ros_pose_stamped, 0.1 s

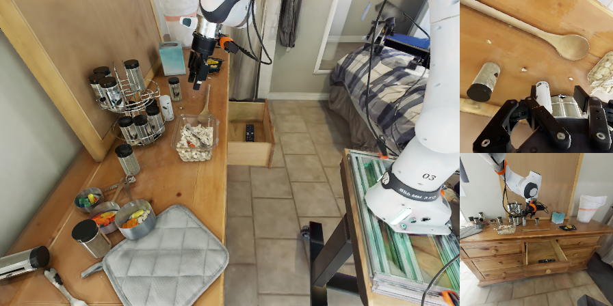R 699 -211 125, 26 24 -93, -61 79 3, 61. Camera 387 509 507, 17 -71 -69, -97 -24 0
pose: {position: {x: 0.6994, y: -0.2108, z: 0.1252}, orientation: {x: -0.318, y: 0.931, z: 0.070, w: 0.166}}
gripper: {position: 0.0613}

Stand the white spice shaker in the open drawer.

pose: {position: {x: 0.7387, y: -0.2024, z: 0.1225}, orientation: {x: -0.425, y: 0.886, z: 0.085, w: 0.169}}
gripper: {position: 0.0615}
